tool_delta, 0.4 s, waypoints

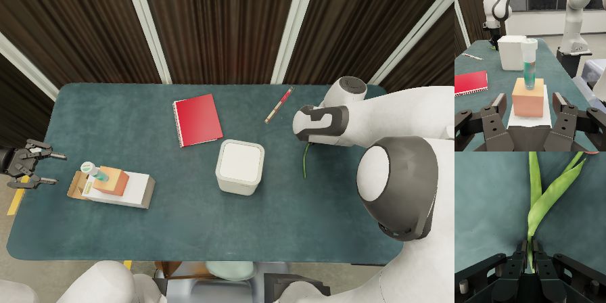R 320 842 404, 0 100 0, 75 0 -66, 6. L -483 651 223, 94 34 -9, -9 0 -100, 60. Camera 863, 0 92 39, 100 0 0

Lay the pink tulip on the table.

R373504398500500526494 L500500500500500500501
